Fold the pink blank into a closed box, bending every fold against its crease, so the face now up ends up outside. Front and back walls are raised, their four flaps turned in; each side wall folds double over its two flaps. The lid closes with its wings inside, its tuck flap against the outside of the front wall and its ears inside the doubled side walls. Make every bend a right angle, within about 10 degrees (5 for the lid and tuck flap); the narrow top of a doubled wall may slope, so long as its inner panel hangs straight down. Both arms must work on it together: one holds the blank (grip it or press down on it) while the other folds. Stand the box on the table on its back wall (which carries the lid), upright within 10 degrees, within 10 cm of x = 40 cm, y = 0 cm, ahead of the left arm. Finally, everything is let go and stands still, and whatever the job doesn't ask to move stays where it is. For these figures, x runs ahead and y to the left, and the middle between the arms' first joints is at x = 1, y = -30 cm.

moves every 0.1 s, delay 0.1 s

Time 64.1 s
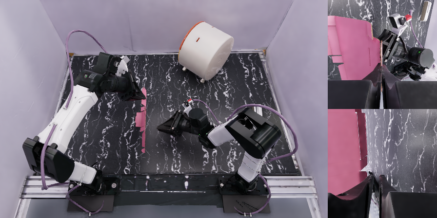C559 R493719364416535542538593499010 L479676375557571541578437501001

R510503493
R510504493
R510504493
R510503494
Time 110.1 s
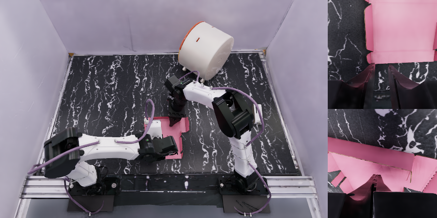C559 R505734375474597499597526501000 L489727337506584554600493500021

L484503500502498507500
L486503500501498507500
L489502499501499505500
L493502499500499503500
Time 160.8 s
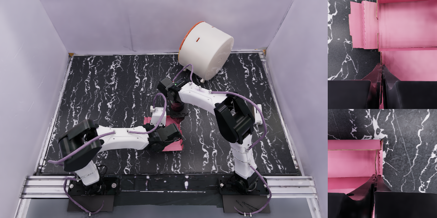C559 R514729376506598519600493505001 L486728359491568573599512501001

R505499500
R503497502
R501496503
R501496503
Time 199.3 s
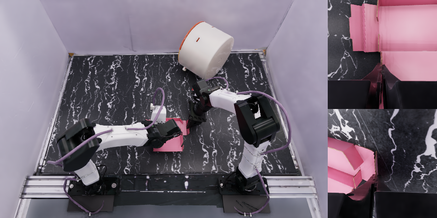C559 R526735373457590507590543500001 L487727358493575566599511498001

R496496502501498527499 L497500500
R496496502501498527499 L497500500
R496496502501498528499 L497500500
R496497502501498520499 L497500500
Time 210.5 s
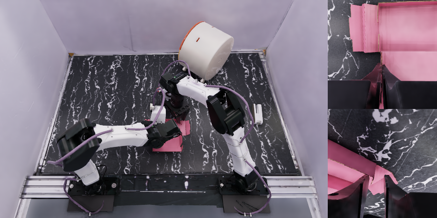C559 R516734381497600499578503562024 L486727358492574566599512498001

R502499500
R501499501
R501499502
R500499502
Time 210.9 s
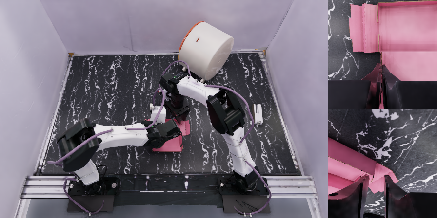C559 R517734380498600498578503562024 L486727358492574566599512498001

R500499503
R499499503
R499499503
hold
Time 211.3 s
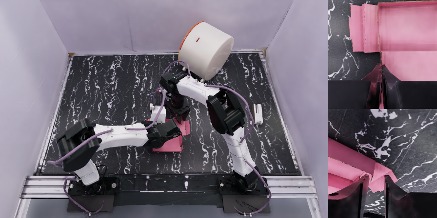C559 R517733380498600499579502562024 L486727358492574566599512498001

hold
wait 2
R500501499500507500500
R499501498500514500500
R498501497500519500500
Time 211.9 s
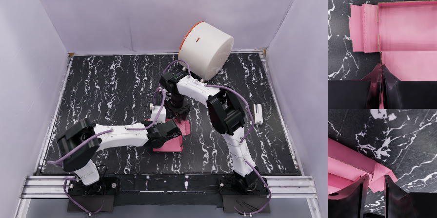C559 R517733380498600499580502560024 L486727358492574566599512498001

R498501496500521500500
R498500496500523500500
R499500495500525500500
R500500495500525500500
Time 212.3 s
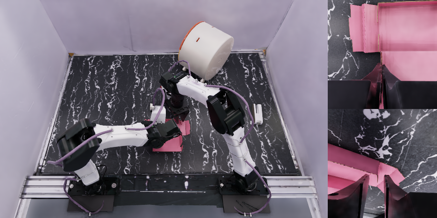C559 R515733379498600499590502544024 L486728358492574566599512498001

R501500495500525500500
R500498497501524501500
R499496498502523501500
R498495499502522501500
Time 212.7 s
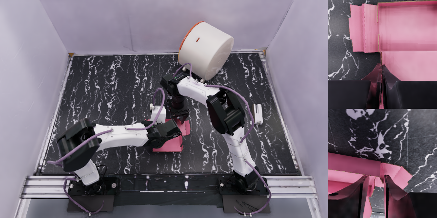C559 R515735377500600497598501521024 L486728358492575566599512498001

R497493500503521502500
R497491501503520502500
R498491502503518502500
R499490502503513502500
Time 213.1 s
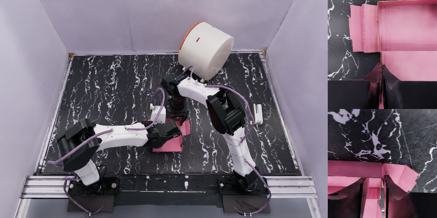C559 R514736377500600496600500505024 L486728358492575566599512498001

R500490502504508502500
R501490502504505502500
R501490502504503502500
R502490502503502502500
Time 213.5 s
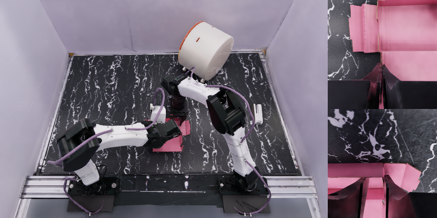C559 R513736377500600497600500496024 L486728358492575566599512498001

R502490501503501502500
R502491501503501502500
R501494502
R500498502
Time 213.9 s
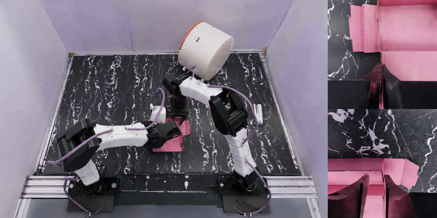C559 R514733377498600499600502495024 L486728358492575566599512498001

R500503501
R500504499
R501504499
R501504499
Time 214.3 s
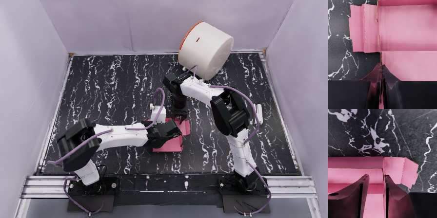C559 R513732378497600501600503495024 L486728358492575566599512498001

R501503499
R501503499
R501503499
R501503499
R501503499
R503503500
R504503501499499499500
R505500500499498499500
R505497499499496499500
R504492497499494499500
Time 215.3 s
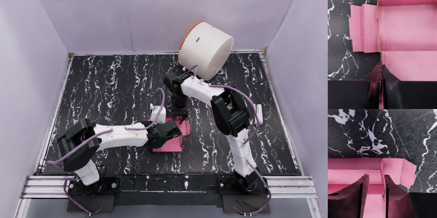C559 R514732378498600501600502494024 L486728358492575566599512498001

R503488497499492499500
R503483496500492500500
R502479497500493500500
R504478498503494505500
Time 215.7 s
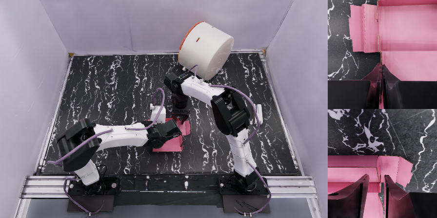C559 R516732377499600498600501499024 L486728358492575566599512498001

R506476498505496510500
R509477497507497514500
R508477497507498517500
R505483501508498522500
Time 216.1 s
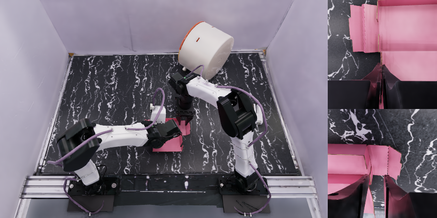C559 R522728374494600500600506499024 L486728358492575566599512498001

R503488503509497526500
R504492503509497529500
R503491505510497531500
R500488507511497532500
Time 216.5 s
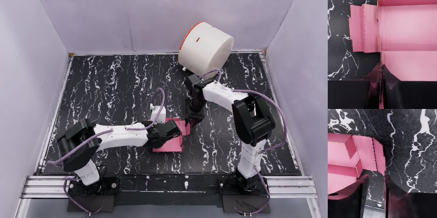C559 R528729372476597504597525495024 L486728358492575566599512498001

R498487508512496533500
R497489508512496533500
R496492507511496533500
R495494506511496534500
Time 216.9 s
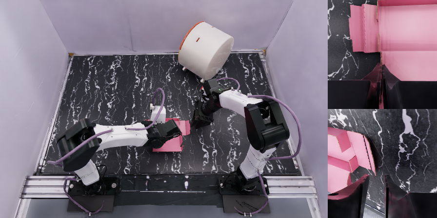C559 R533730371456589509589545492024 L486728358492575566599512498001

R495494506512496534500
R489494507512495527500
R483495509512494519500
R479495511511492513500
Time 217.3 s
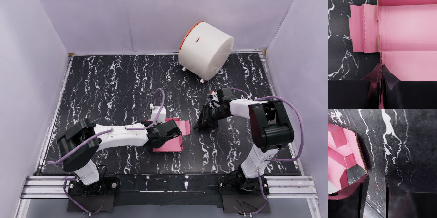C559 R535734371436575515575565491024 L486728358492575566599512498001

R480499508508493509500
R481501503505494507500
R481501499503494506500
R481499498502495506500
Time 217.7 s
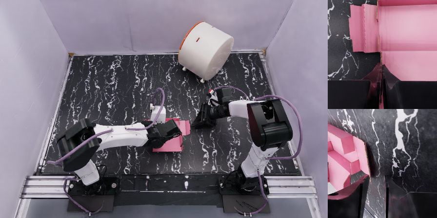C559 R533735373433572518573568497024 L486728358492575566599512498001

R481498499501496506500
R484498498501497505500
R484498498500497505500
R484498498500497505500
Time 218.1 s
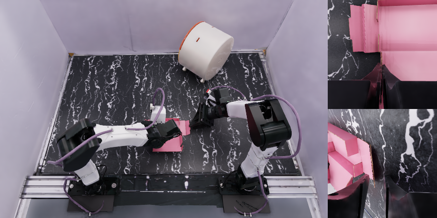C559 R530735373432571518572569498024 L486728358492575566599512498001

R484498499501497504500
R484498499501497504500
R486499499501497504500
R489499499500497503500
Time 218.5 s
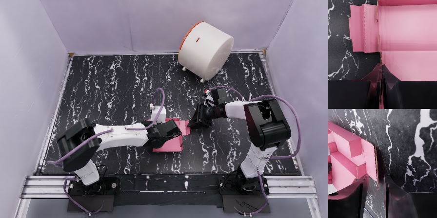C559 R528734373432571518572570499024 L486728358492575566599512498001

R491500499500497503500
R492500499500497503500
R492500499501497503500
R492499499501497503500
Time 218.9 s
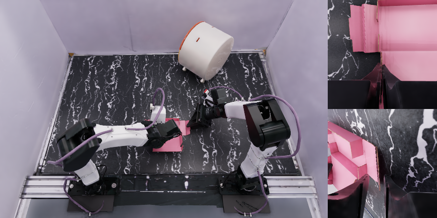C559 R528734373431571518571570498024 L486728358492575566599512498001

R492499499501497503500
R494498499501498503500
R496497500
R498497500
